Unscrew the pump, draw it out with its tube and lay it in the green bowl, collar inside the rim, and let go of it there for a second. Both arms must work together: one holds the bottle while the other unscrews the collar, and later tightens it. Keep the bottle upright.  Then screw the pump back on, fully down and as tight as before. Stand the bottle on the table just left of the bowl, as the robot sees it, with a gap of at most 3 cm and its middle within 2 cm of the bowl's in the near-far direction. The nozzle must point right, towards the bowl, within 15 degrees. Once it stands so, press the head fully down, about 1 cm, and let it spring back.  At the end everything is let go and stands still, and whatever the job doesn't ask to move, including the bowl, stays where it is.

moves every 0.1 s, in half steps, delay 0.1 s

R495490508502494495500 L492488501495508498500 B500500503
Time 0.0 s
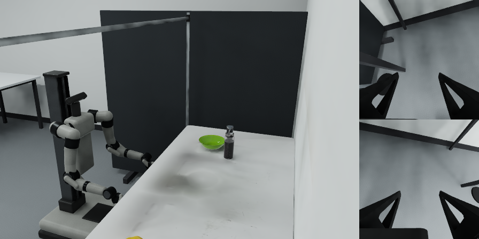C520 R439799630563568463466481408089e333745681 L487799761572568485463520410089e374744794

R489476510505486490500 L481480507490514495500
R481464519507478483500 L471470515484522491500
R467466520507474483500 L461468522481526490500
R463464522507472483500 L458466524483528489500
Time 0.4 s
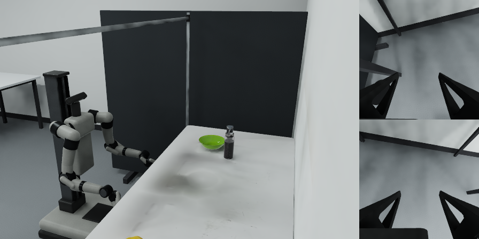C520 R439793634574562473475487404089e327746680 L483793760573561469452513413089e369745801

R466462525507472483500 L457466517481530490500
R469460526507470483500 L458464513481530490500
R470460530506470481500 L459462517481530490500
R470460528506472481500 L458462513480530490500
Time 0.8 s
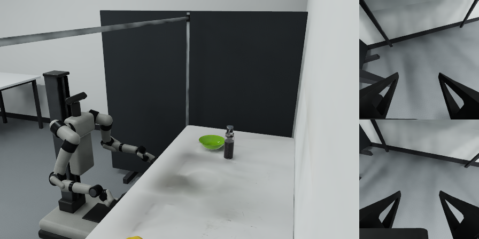C520 R433784640586551491493494400089e313745678 L476784763568549446436505424089e359744813

R471462532508470482500 L460462512481530490500
R471460532508470482500 L459462510481530490500
R472456529506470481500 L459460510479530488500
R472456534508470480500 L460460512479528488500
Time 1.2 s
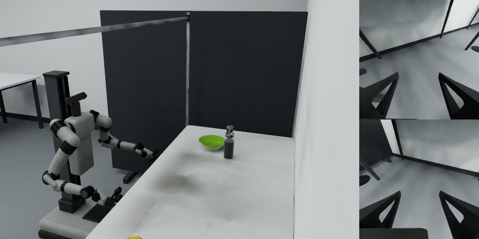C520 R428775646592537512513499401089e304744677 L468774764558533425421500439089e353742819

R471458532508470482500 L460462512480528490500
R474458533506470481500 L461466516480528492500
R474456533506472481500 L462464518481528490500
R477464525505476485500 L475478513487518492500
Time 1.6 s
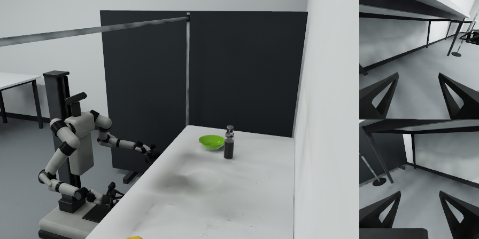C520 R423766652592522532533501406089e299743677 L460764765542515410410499457089e350741822

R481476518505482490500 L487494511495508498500
R488480513504486492500 L492498507497506499500
R488486509502490495500 L494498506
R489488506501490496500 L499500509500502500500
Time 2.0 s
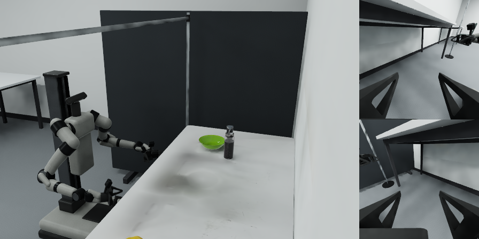C520 R421760656589513543543501410089e297742677 L456761766535509407407500464089e350741822

R491492505501492496500 L499500509
R492492503501494497500 L500502506
R491488505501492497500 L500504506
R490486508502490495500 L500504506
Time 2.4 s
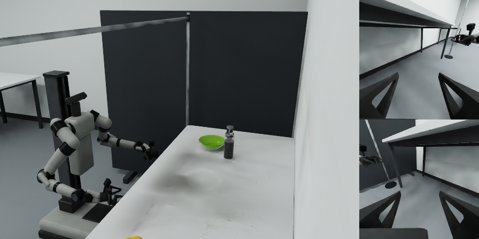C520 R419759658588510547547500412089e297742677 L456761766535508407406500465089e350741822

R494490506501494496500 L500504506
R496498501 L500504506
L500504506
L501502504
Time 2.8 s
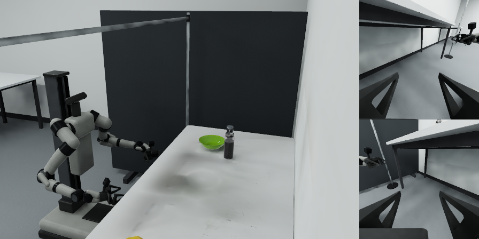C520 R419757659586508550550500413089e296742677 L456761767535509407406500465089e350741822

hold
hold
R499484498e501484496 L500486500e502486499
R499470498e501470496 L500472500e502472499
R499460498e501460497 L500460500e502462499
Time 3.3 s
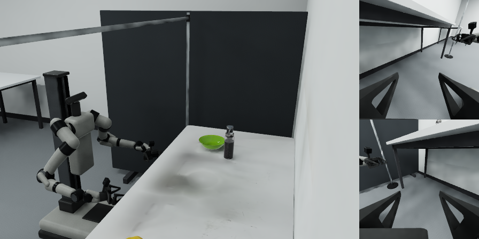C520 R418757658586508550550500413089e296741676 L456760767535509407406500465089e350739823

R500456500e501456497 L499456498e502458499
R500454500e502456499 L500454500e502456499
R500454500e502456499 L499454498e502456499
R500454500e502456499 L499454498e502456499
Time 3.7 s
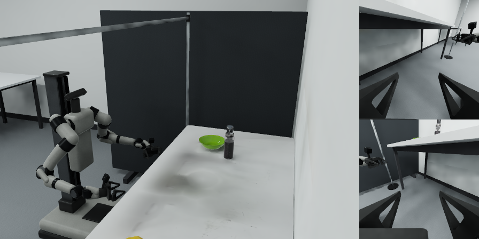C520 R418749658586508550550500413089e296733676 L456753767535509407406500465089e350732823

R500456500e502456499 L499456498e502458499
R500456500e502456499 L499456498e502458499
R500456500e502456499 L499456498e502458499
R500454500e502456499 L499456498e502456499
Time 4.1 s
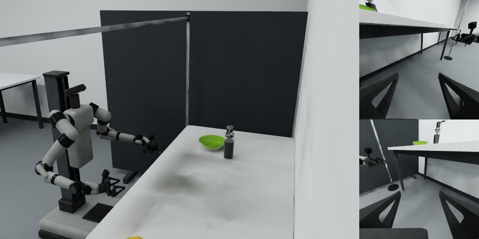C520 R418743658586508550550500413089e296727676 L456747767535509407406500465089e350726823

R500454500e502456499 L499454498e502456499
R500456500e502456499 L499456498e502456499
R500456500e502456499 L499456498e502458499
R501456502e502456499 L499456498e502458499
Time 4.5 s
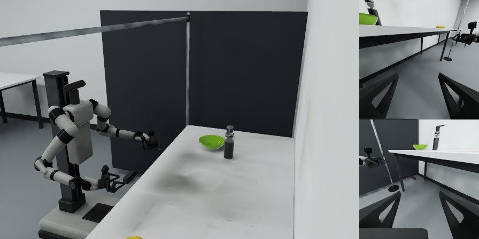C520 R418736658586508550550499413089e296720676 L456739767535509407406500465089e350719823

R501456502e502456499 L499456498e502458499
R500456500e502456499 L499456498e502458499
R500456500e502456499 L499456498e502456499
R501456502e502456499 L500456500e502456499
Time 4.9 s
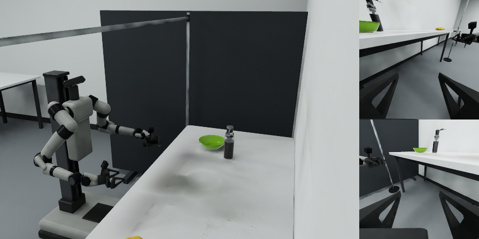C520 R418729658586508550550499413089e296713676 L456733767535509407406500465089e350712823

R501456502e502456499 L500456500e502456499
R501456502e502456499 L499456498e502458499
R500456500e502456499 L499456498e502458499
R500456500e502456499 L500458500e502458499
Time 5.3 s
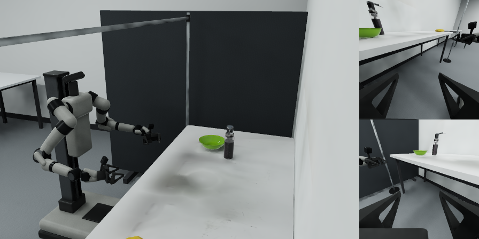C520 R418722658586508550550499413089e296706676 L456726767535509407406500465089e350705823

R501456502e502456499 L500458500e502458499
R501456502e502456499 L500456500e502456499
R500456500e502456499 L500456500e502456499
R500456500e502456499 L502456499e502458499
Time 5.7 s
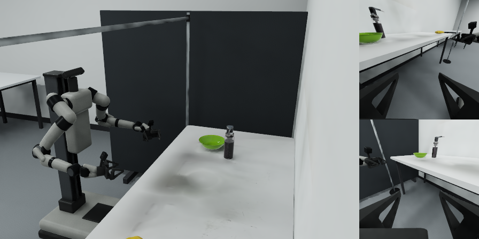C520 R418715658586508550550499413089e296699676 L456719767535509407406500465089e350698823

R501456502e502456499 L499456498e502458499
R501456502e502456499 L499456498e502458499
R500456500e502456499 L500456500e502456499
R500456500e502456499 L500456500e502456499
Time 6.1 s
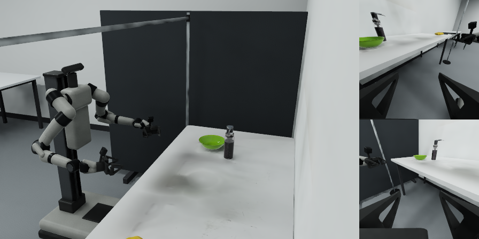C520 R418707658586508550550499414089e296691676 L456711767535509407406500465089e350690823

R501456502e502456499 L501456497e502456499
R501456502e502456499 L501456497e502458499
R500456500e502456499 L502456499e502458499
R500456500e502456499 L500456500e502458499
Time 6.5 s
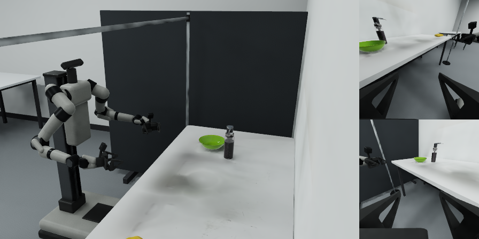C520 R418700658586508550550499414089e296684676 L456704767535509407406500465089e350683823

R501456502e502456499 L499456498e502456499
R501456502e502456499 L499456498e502456499
R500456500e502456499 L499456498e502456499
R501456502e502456499 L501456497e502458499
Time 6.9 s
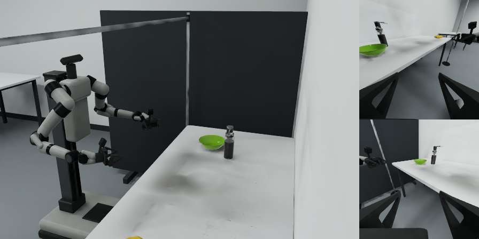C520 R418694658586508550550499414089e296678676 L456698767535509407406500465089e350677823

R501456502e502456499 L502456499e502458499
R501456502e502456499 L502456499e502458499
R500456500e502456499 L499456498e502456499
R500458500e502458499 L499458498e502458499
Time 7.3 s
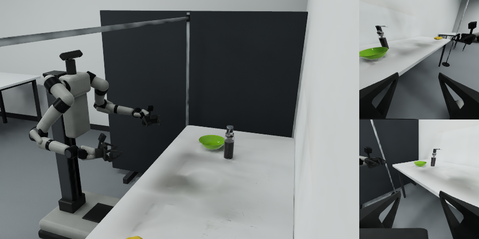C520 R418687658586508550550499414089e296672676 L456691767535509407406500465089e350670823

R500472500e502472499 L502470499e502472499
R501488502e503484501 L500486500e503484497
Re503490503 Le502490495
Re503490503 Le502490495
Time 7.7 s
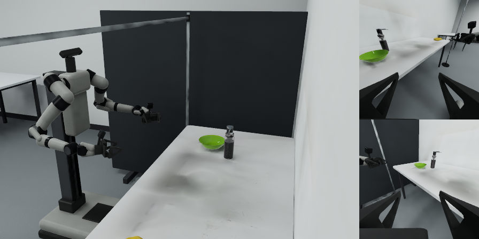C520 R418682658586508550550499414089e296668676 L456687767534509406406500466089e350667823

Re503490503 Le504490494
L502496499e504490494
Le504490494
Le504490494
Le504492492
B505502500
B510503500
B514505500
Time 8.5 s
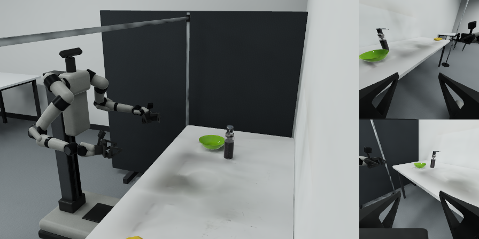C520 R418682658586508550550499413089e296668676 L456686767535509407406500465089e351667823

B517506500
B518507500
B518507500
B518507500
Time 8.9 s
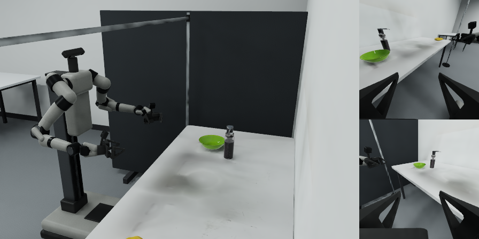C520 R423682658586508550550499413089e300668675 L461686767535509407406500465089e354667823

B518507500
B517507500
B517507500
B517507500
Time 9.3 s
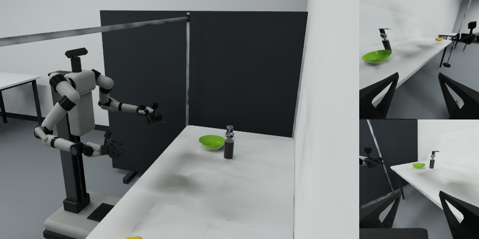C520 R427682658586508550550499413089e305668675 L465686767535509407406500465089e359667823

B518507500
B518507500
B518507500
B518507500
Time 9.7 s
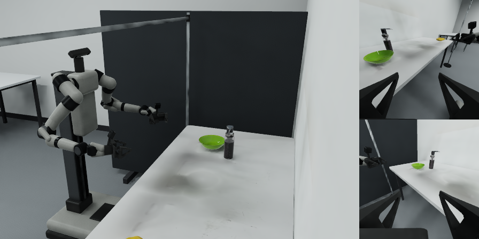C520 R432682658586508550550499413089e310668675 L470686767535509407406500465089e364667823

B518507500
B518507500
B518507500
B517507500
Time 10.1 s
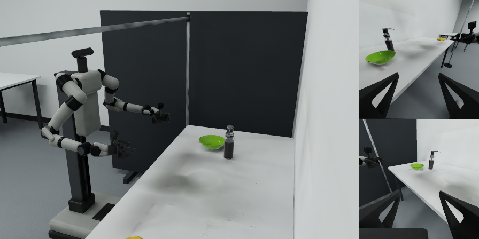C520 R437682658586508550550499413089e315668675 L475686767535509407406500465089e369667823

B517507500
B517507500
B518507500
B518508500
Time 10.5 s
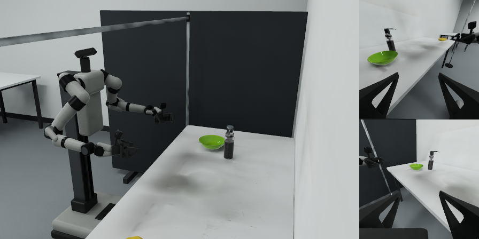C520 R442682658586508550550499413089e319668676 L480686767535509407406500465089e374667823

B518508500
B518508500
B518507500
B518507500
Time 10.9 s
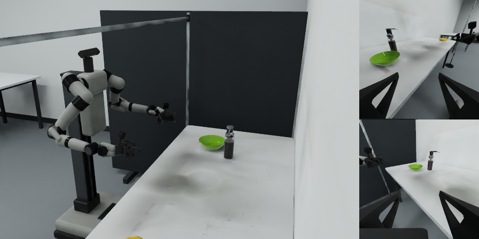C520 R447682658586508550550499413089e324668676 L485686767535509407406500465089e379667823

B518507500
B517507500
B517507500
B517507500
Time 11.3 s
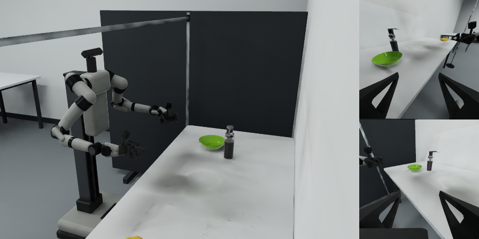C520 R452682658586508550550499413089e329668676 L490686767535509407406500465089e384667823

B518507500
B518507500
B518507500
B518507500
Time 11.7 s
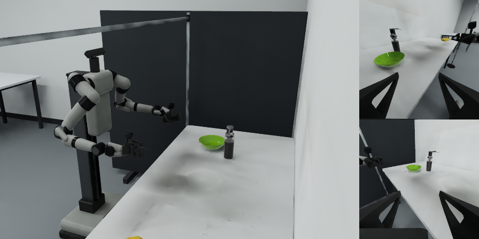C520 R456682658586508550550499413089e334668676 L494686767535509407406500465089e388667823

B518507500
B518507500
B517507500
B517507500
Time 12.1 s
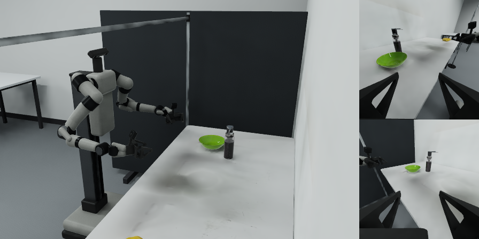C520 R462682658586508550550499413089e339668676 L500686767535509407406500465089e394667823

B517507500
B518507500
B518507500
B518507500
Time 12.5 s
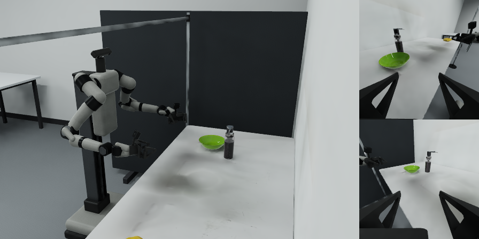C520 R466682658586508550550499413089e344668676 L504686767535509407406500465089e398667823

B518507500
B518507500
B518507500
B518507500
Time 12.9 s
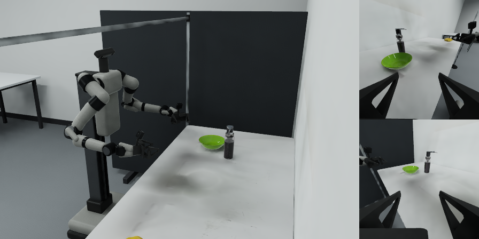C520 R471682658586508550550499413089e348668676 L509686767535509407406500465089e403667823

B517507500
B517507500
B517507500
B518507500
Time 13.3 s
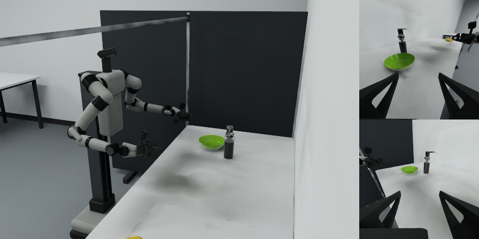C520 R476682658586508550550499413089e353668676 L514686767535509407406500465089e408667823

B518508500
B518508500
B518508500
B518507500
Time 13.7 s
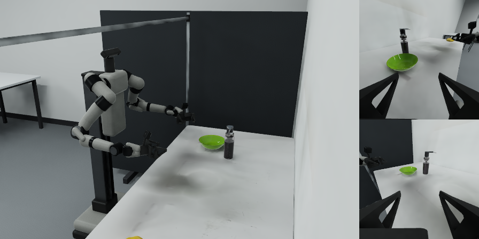C520 R481682658586508550550499413089e358668676 L519686768535509407406500465089e413667823

B518507500
B517507500
B517507500
B517507500
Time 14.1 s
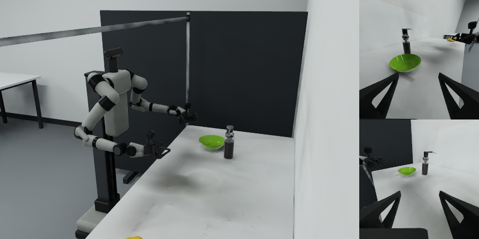C520 R485682658586508550550499413089e363668676 L523686768535509407406500465089e417667823

B518507500
B518507500
B518507500
B518507500
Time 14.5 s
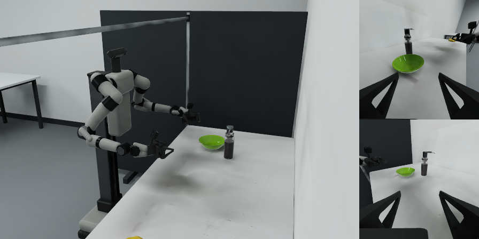C520 R490682658586508550550499413089e368668676 L528686768535509407406500465089e422667824

B518507500
B518507500
B518507500
B517507500
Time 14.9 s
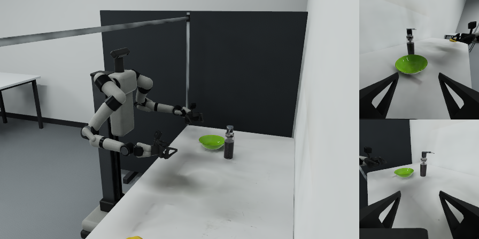C520 R495682658586508550550499413089e373668676 L533686768535509407406500465089e427667823

B517507500
B517507500
B518507500
B518507500
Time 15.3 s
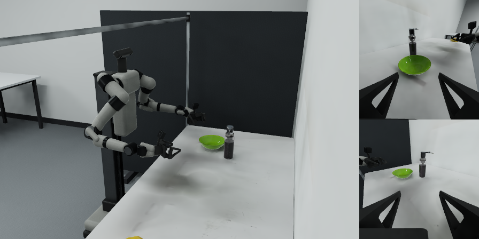C520 R500682658586508550550499413089e377668676 L538686768535509407406500465089e432667824

B518507500
B518507500
B518507500
B518507500
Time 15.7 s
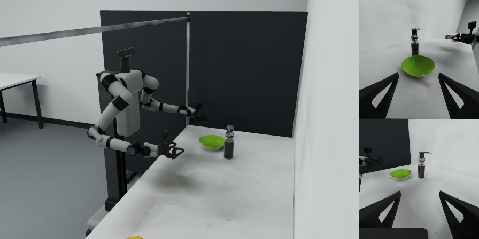C520 R505682658586508550550499413089e383668676 L543686768535509407406500465089e437667824

B517507500
B517507500
B517507500
B518507500
